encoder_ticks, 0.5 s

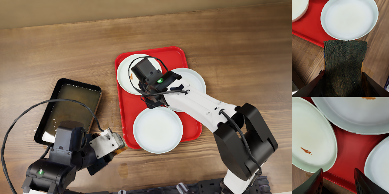R joints 34 109 75 -37 3 106, 354 -17 78, 29 14 -95, -90 -29 -32, 45. L joints -18 48 36 -53 23 41, 160 126 147, 26 -50 -83, -89 -46 0, 45. Camera 66 12 861, 33 -2 -94, -10 -99 -1
2439,3290,2901,1630,2082,3257,45,1839,2591,2459,1446,2308,2512,45

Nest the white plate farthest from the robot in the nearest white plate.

2441,3301,2904,1638,2121,3275,45,1839,2591,2459,1445,2308,2512,41
